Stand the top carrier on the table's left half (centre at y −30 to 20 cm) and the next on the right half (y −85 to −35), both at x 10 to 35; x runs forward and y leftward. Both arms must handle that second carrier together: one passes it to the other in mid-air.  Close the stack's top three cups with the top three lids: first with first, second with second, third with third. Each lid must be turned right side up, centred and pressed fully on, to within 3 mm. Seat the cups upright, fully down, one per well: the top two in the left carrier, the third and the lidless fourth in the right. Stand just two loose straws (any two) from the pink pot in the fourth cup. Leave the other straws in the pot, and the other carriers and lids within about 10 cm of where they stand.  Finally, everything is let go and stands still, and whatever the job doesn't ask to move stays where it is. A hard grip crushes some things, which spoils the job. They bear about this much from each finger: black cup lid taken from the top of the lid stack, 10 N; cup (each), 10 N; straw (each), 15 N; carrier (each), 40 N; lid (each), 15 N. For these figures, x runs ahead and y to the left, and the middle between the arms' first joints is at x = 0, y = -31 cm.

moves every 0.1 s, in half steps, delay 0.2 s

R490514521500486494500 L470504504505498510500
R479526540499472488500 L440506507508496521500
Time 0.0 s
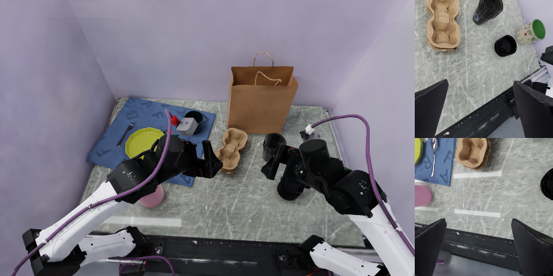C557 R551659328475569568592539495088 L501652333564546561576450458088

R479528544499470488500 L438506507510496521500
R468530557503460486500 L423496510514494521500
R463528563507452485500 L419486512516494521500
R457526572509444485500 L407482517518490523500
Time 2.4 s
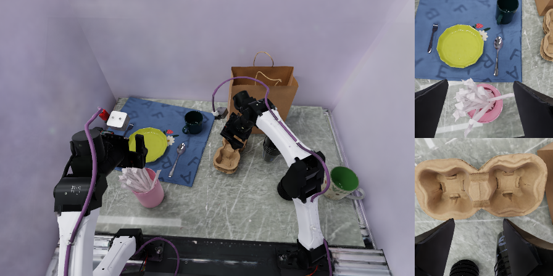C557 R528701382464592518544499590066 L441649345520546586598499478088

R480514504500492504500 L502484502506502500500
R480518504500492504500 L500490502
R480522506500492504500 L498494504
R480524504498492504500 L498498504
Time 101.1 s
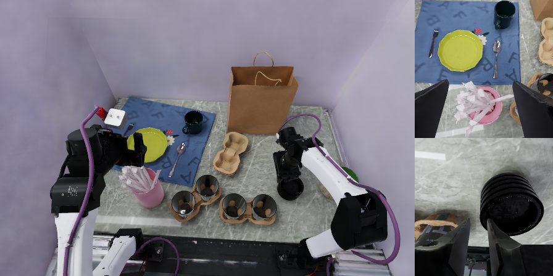C557 R571710342499598518600501503025 L442645345521544587597499476086

R502500494
R500500494
hold
hold
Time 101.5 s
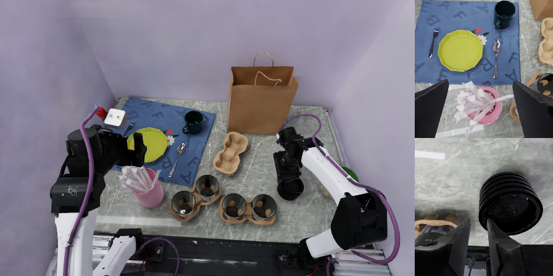C557 R572710342499599517600500503025 L442645345521544587597499476086

hold
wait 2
R502512498
R506524496
R506528496
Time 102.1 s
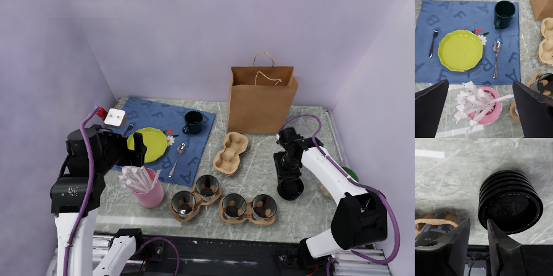C557 R572710341500599516600500503025 L442645345521544587597499476087

R502520506506500502500
R497512516510498501500
R496508520512498501500
R495508518510498501500
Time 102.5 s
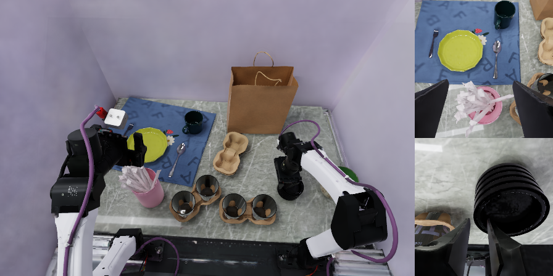C557 R573715338500599512600499502025 L442645345521544587597499476087

R495508516508498501500
R497504516508498501500
R497502516508498501500
R495502516508498501500
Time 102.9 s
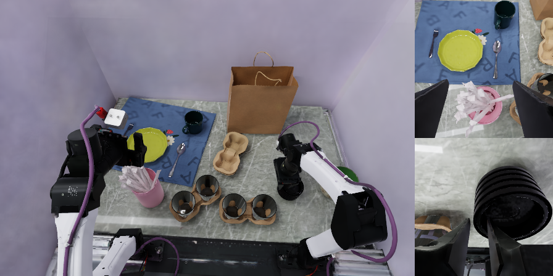C557 R573716338500599513600499502025 L442645345521544587597499476087

R497500516508498501500
R497500516508498501500
R497500514508498501500
R497500512506498502500
R497498510
R497498508504498502484
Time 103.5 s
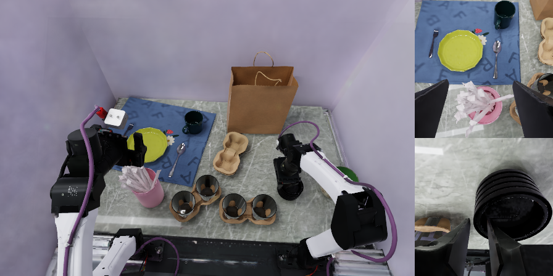C557 R573717338500599514600500502025 L442645345521544587597499476087

R498496502502500500484
R498498500500500500488
R500498494
R500498494
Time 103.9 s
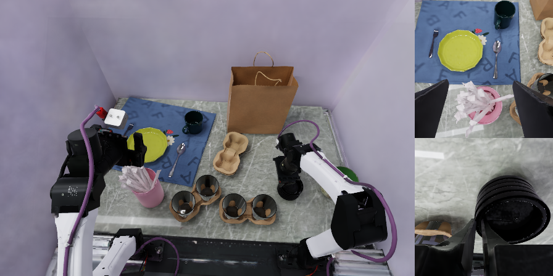C557 R573717340500599517600500503010 L442645345521544587597499476087

R500498494
R501488492 L520506500506514496500
R501480490494500498500 L540512501509528491500
R503470486490500499500 L560518501511544487500
R501464482488500499500 L570514502515552487500
R489446487491500507500 L577508506517556485500
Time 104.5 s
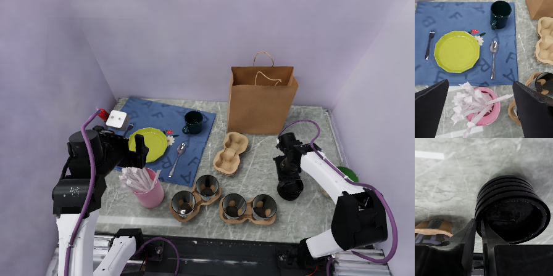C557 R573716340500599517600500503010 L444647345527543587596498472087

R477430492493498515500 L581508504521560484500
R460418497494500529500 L582504502521560482500
R444412500493500541500 L584504499523560482500
R452434496493500537500 L564496497519546486500
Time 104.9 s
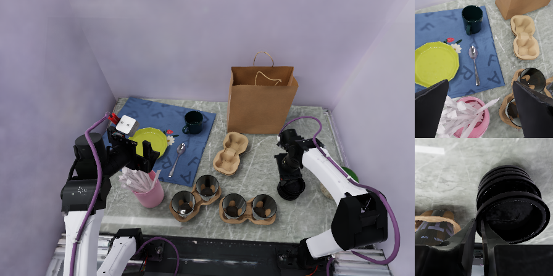C557 R572710340498599514600502503010 L453651346548536580587492451087

R447436494489502543500 L568498497519546486500
R439436495488502549500 L576500494519550486500
R450446496489502541500 L566502493515544489500
R442440503491502545500 L572508492513546489500
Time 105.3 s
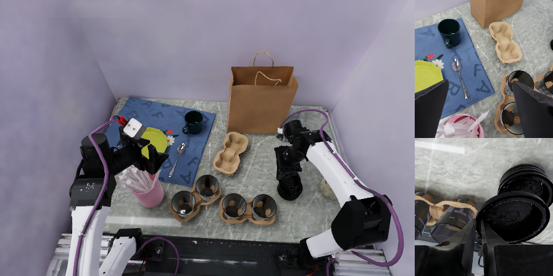C557 R565700341482597514598518504010 L461653347565527571575491435087

R436436503488502549500 L576508496515548487500
R446446502489504543500 L566510493511540489500
R439438509490504549500 L572512494513542487500
R432432505490504553500 L578504494517546485500
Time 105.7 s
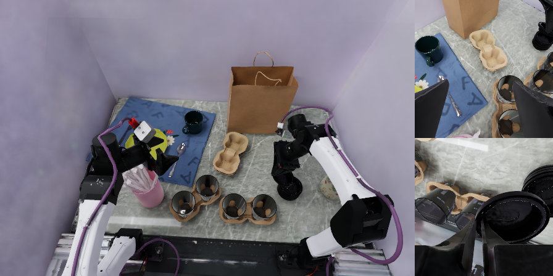C557 R559692342464593512593536504010 L471655347579520558560492421087

R421420514491504561500 L594506493521554480500
R415414519491504565500 L598504490523556480500
R411414521489504569500 L594508495521552480500
R410414525491504569500 L592506495521550480500
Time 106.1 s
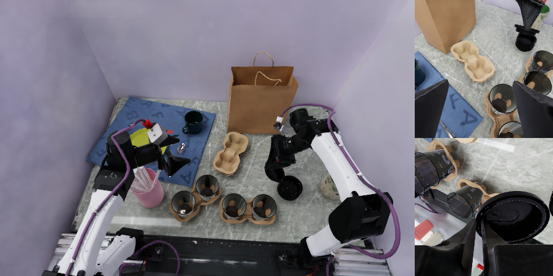C557 R549684345443582511582557502010 L484659347591511539540495408087

R408412531494504571500 L590508491515544485500
R405408536498502572500 L589512485509538489500
R426424528498500556500 L563508481504526494500
R424426526498498556500 L533500483504516496500
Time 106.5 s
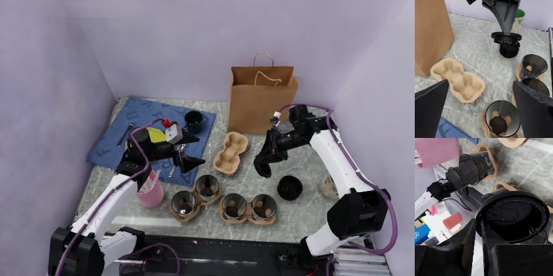C557 R541677347426567511567574497010 L496662349598504521522497402087

R422428524497496558500 L509492489502508496500
R435442519496496550500 L503494490502506498500
R431432515498494552500 L503498490498506498500
R429416516502494556500 L503500490498506500500
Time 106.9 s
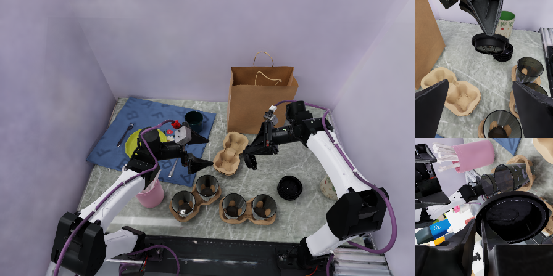C557 R531669352414549513549587497010 L502663348599502515515499401087

R441422511504494550500 L503502490498506500500
R442412501506492552500 L501502492
R449402494510492549500 L502502496
R451402488512492549500 L502502498
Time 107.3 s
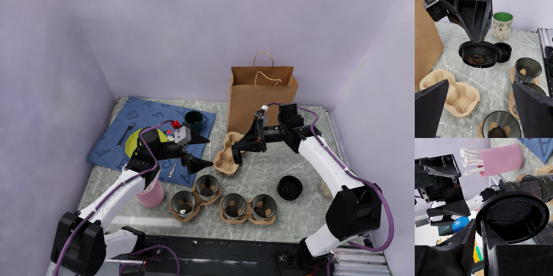C557 R521666356405530513529595492010 L502663347599501513513499401087

R463412485513490537500
R470432480510490529500
R478450478506488524500
R478472476501488518500
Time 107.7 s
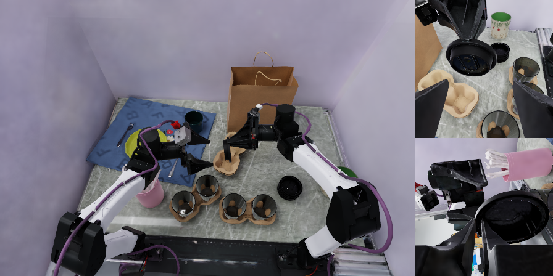C557 R516660357402515514514599492010 L502663347599501512512499401087

R480482475499488514500
R480484479499490512500
R482492481499490512500
R483498483497490510500
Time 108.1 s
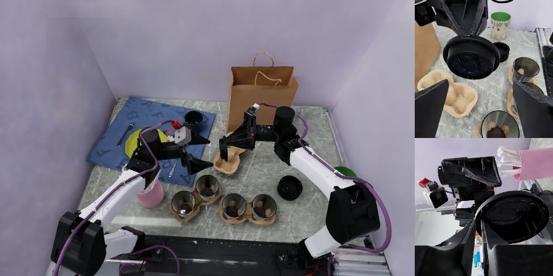C557 R513657355401507512506599492010 L502663347599501512512499401087

R483502485497490508500
R485502491496492506500
R489500491498492506500
R493498492500494504500
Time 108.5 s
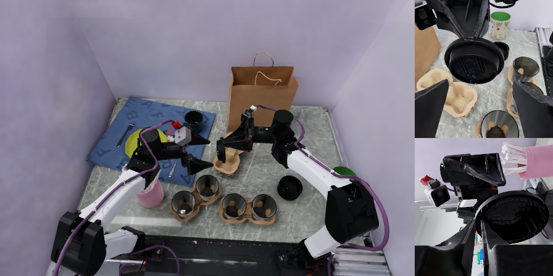C557 R511658354401504510503599491010 L502663347599501512512498401087

R495498492500494504500
R495500492500494502500
R495502492500494502500
R495502492
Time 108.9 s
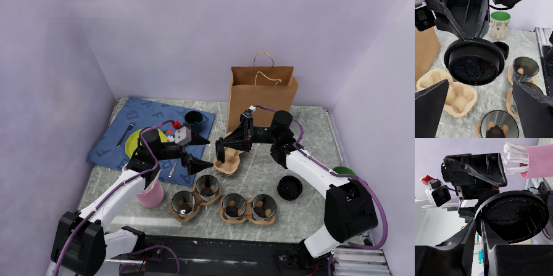C557 R510657354400503509502600490010 L502663347599502512512498401087

R496502494
R498502496
hold
hold
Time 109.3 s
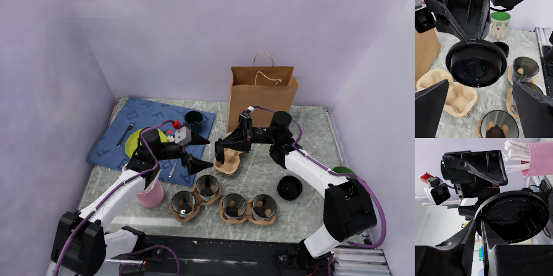C557 R510657353400502507501600490010 L502663347599502512512498401087

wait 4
L509500507498500498500
L515500515496500498500
L520498519
L517494517498500498500
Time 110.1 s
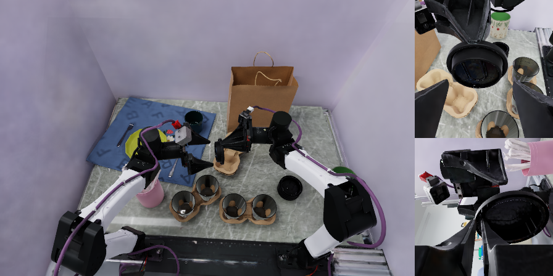C557 R510657352400502507501600490010 L503663347599502511511498401087

L515490511
L516490505502502498500
L518492503
L518494503
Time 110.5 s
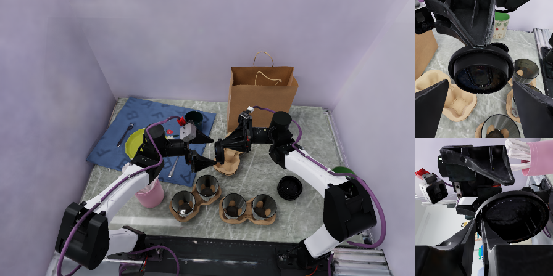C557 R510657352400502507501600490010 L506664349599502510510495401087

L514494503
L506494504
L502492506
L500492506
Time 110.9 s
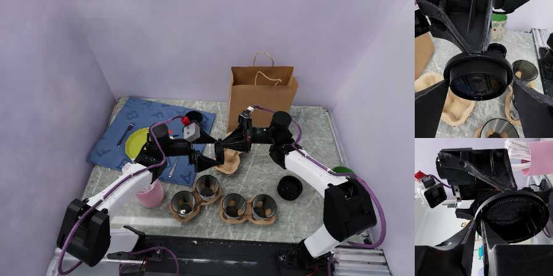C557 R510657352400502507501600490010 L509664348600503508508494401087

L500492504
L500492504
L500492504
L500494502
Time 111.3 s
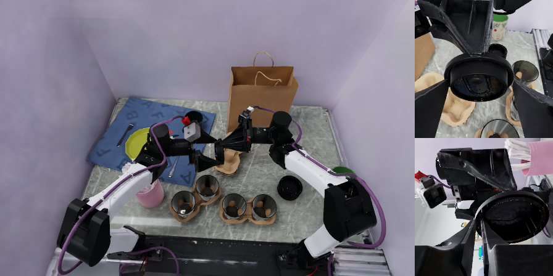C557 R510657352400502507501600490010 L509664349600503509509495401087

hold
hold
hold
L500500500500502500483
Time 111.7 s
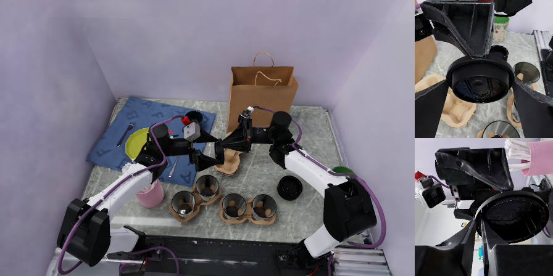C557 R510657352400502507501600490010 L509663349600502509510496401087

L500500500500502500483
L500500500500502500488
hold
hold
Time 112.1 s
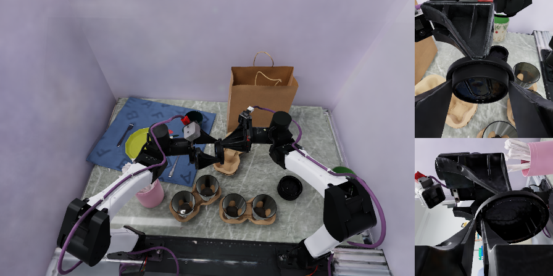C557 R510657353400502507501600490010 L509663349600501509509496401074

hold
L498500500500500500507
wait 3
R500500500500500500518
R500498500500500500518
R500498500500500500514
hold
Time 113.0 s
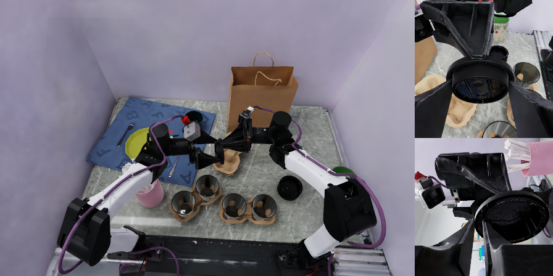C557 R510658353400502507501599490020 L509663349600502509509496401074

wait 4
R524498498
R548498496
R570502495502498496500
R588500491504498494500
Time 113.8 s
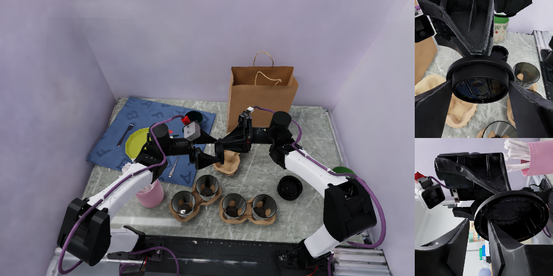C557 R511658353400503507502599489027 L509663349600502509509496401074

R583508479510496479500 L491510491493496515500
R574518466515494465500 L480520481488492529500
R563530461516492453500 L472528472483486543500
R563542459516490447500 L463536469480482550500
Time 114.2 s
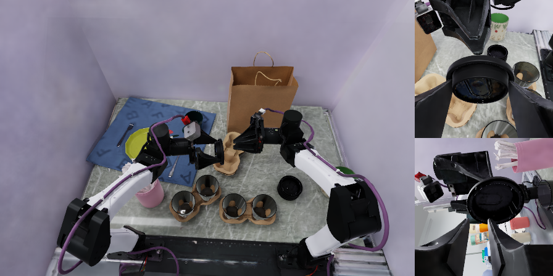C557 R523662355401511510509599486027 L508664348599505509510493401074

R569560456511492439500 L461556465476482556500
R575576460509494433500 L459574465471480560500
R577588462504494429500 L455580463469480565500
R575588460503494432500 L453576460471480564500
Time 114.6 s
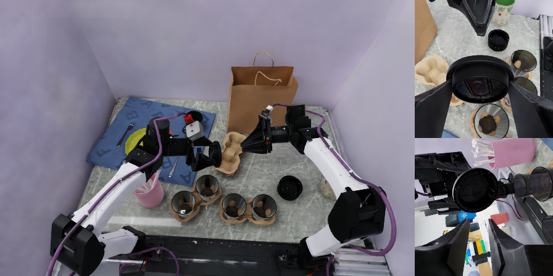C557 R528664353405528510528596494027 L505663345596522515518491402074

R571578464505494433500 L449570460473482564500
R570568472507494437500 L447570460473482564500
R571560480511494437500 L447570462473482564500
R573556484511494439500 L445570462473482564500
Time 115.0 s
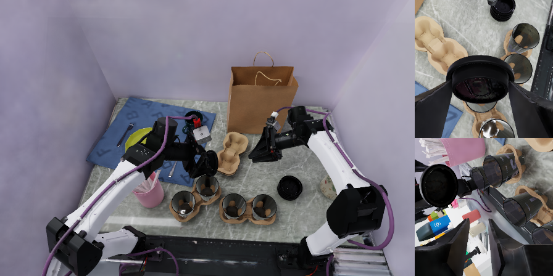C557 R538677348418557508557582494027 L501669340586547519529486405074

R573552486513496439500 L443566462473482564500
R571550486513496439500 L443562462473480564500
R571548486513496439500 L443558460473480564500
R571548480513494439500 L441558459473478564500
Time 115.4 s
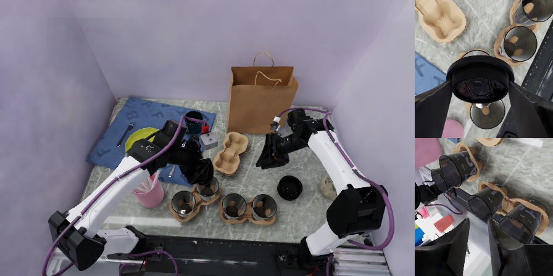C557 R547687346438578508578563496027 L496675336569570518539485409074

R568548477511494439500 L439556459475478562500
R571548478511494439500 L437552459475478562500
R573548484513496439500 L436550457475478562500
R573548490515496439500 L439546459475478562500
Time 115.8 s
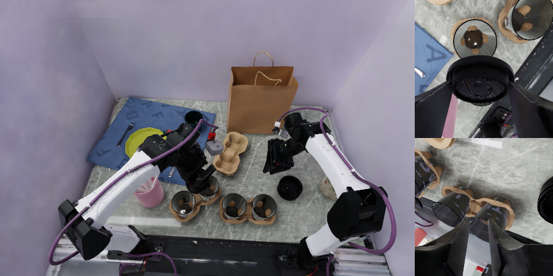C557 R556697343465593509594535498027 L490683331544589513550488414074

R570548500520496446500 L439546461477480560500
R563544509521496456500 L443540464480480556500
R553536516521496466500 L447532468484482549500
R541526517518496476500 L456528473489488539500
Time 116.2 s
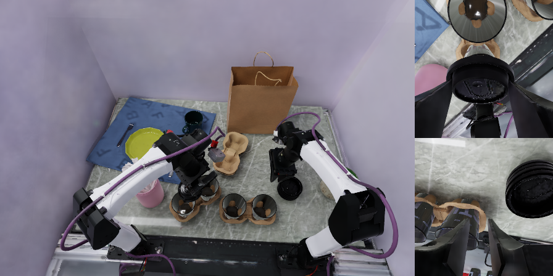C557 R564705340487599509599513500027 L486688327523597507559492419074

R531518516517496487500 L462526477490492529500
R525512512513496491500 L466526481492494525500
R521508508512496495500 L468530480492496523500
R519504509512496495500 L468534478490498523500
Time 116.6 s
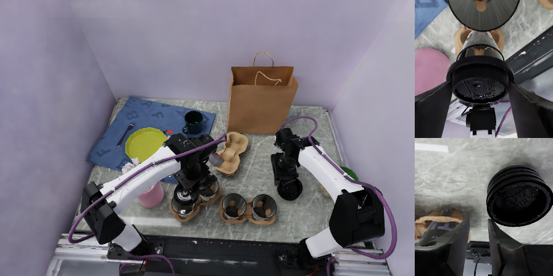C557 R569712339498599512600502501027 L483692325511599504564496423074

R519504507510498497500 L468534478490498523500
R521502506510498497500 L470534480490498521500
R521502506510500497500 L472532480492500521500
R519500507510498497500 L475530482491500519500
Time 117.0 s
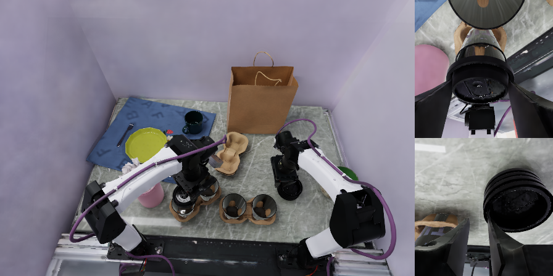C557 R570715339499599512600501502027 L482694324507600503565497424074

R515494507508498497500 L477524484493500517500
R513490509508498497500 L477520486493500517500
R513488509508498497500 L477518486493500517500
R511488509508500497500 L477518486493500517500
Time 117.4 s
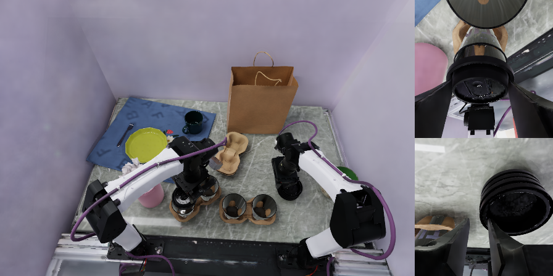C557 R571716339499599512600501502027 L481696323505600502566498425074

R511488509508500497500 L477516486493502515500
R511488509508500497500 L479514486495502512500
R507490508506500500500 L483508489497502510500
R504496504 L487502493498500506500
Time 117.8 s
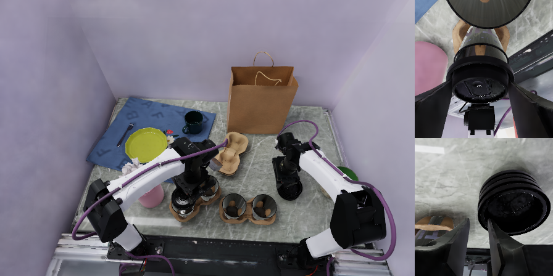C557 R572716339499599514600500502027 L480698323502600500566499425074

L492500495
L496500496
hold
hold
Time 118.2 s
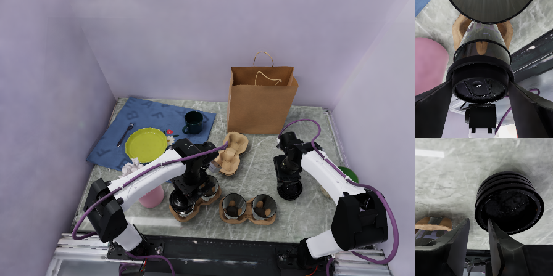C557 R573715340499599516600500503027 L479698322499600500565501424074

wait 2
L506508504
L510516505502500496500
L508524503500500496500
L508528501
L510520503
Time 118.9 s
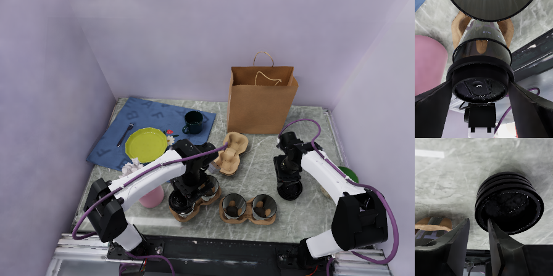C557 R573715340499599516600500503027 L478699321498600499566501425074

L513510507502500494500
L515502509502500494500
L515500507502500494500
L513500507502500494500
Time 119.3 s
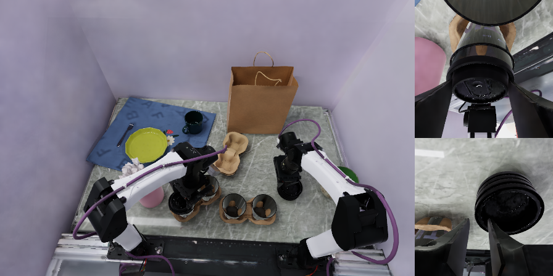C557 R573715340500599516600500503027 L478702321497600498566501425074

L513500507502500494500
L511500507
L508500505
L508504505
L508506505502502496500
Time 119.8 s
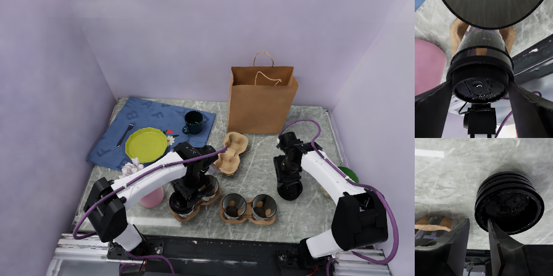C557 R573715340500599516600500503027 L478702322498600499566501425074

L506510504
L504512502
L500514498
L496516494
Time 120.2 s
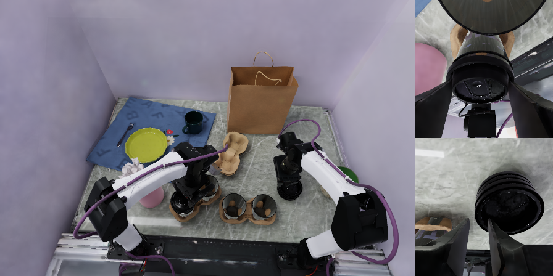C557 R573715340500599516600500503027 L479703322500600500566500425074

L496516494
L496516494
L496516496
L496518496498500502500
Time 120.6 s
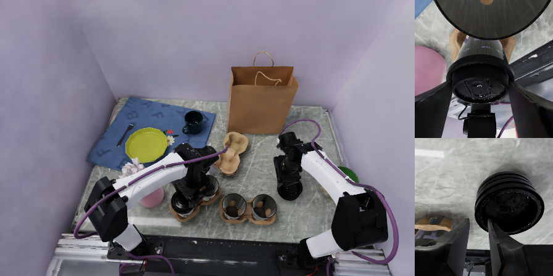C557 R573715340500599516600500503027 L479705322500600500566500425074

L496516496
L496512496
L496508496
L496506496
